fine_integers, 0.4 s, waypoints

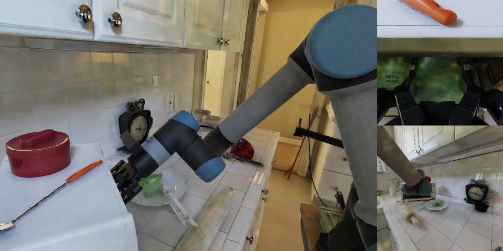R 696 12 107, 69 37 -62, 47 -88 -1, 67. Camera 511 505 469, -3 -95 -31, -100 1 6
69639,1215,10746,-25666,-6338,-12443,6686

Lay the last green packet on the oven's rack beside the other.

71787,2183,10196,-25666,-6343,-12547,2703
